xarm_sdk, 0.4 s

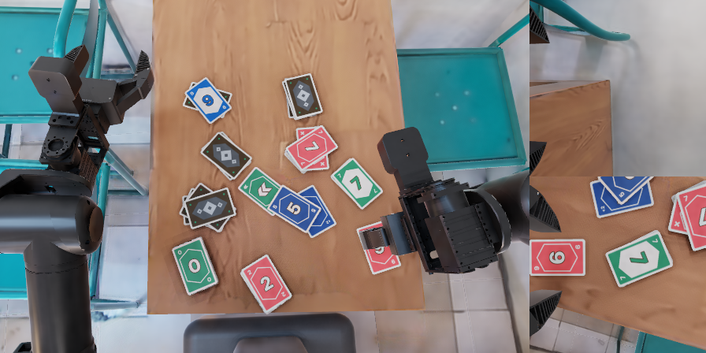R 256 -204 73, 8 2 -100, 25 -97 0, 61. L 578 232 118, 94 -15 -29, -15 -99 1, 94. Camera 189 -1 750, 24 -1 -97, -4 -100 0
right.set_servo_cartesian([255.8, -203.6, 72.7, 179.8, -4.5, 14.4])
right.set_gripper_position(547)
left.set_servo_cartesian([577.5, 232.0, 118.1, 177.3, -73.0, -6.3])
left.set_gripper_position(850)

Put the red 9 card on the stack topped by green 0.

right.set_servo_cartesian([236.1, -202.0, 52.8, 180.1, -0.5, 14.3])
